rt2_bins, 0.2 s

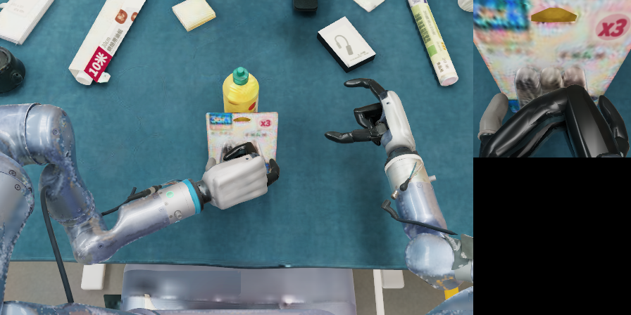R 411 -168 154, 34 94 -1, 94 -34 1, 97, tips -29 74 128, -37 159 129, -35 80 77, -48 80 63, -63 76 56. L 340 0 76, 60 4 -80, 6 -100 0, 96, tips 18 74 128, 31 159 131, 34 76 83, 44 79 65, 61 78 58. Camera 0 -19 849, 41 3 -91, 5 -100 -1

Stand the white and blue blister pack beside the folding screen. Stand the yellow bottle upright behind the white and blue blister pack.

0 128 128 128 128 128 128 4 128 128 128 128 128 128 128 128 128 128 128 128 128 128 128 111 128 138 128 128 128 0 128 128 128 128 128 128 128 128 128 128 128 128 128 128 128
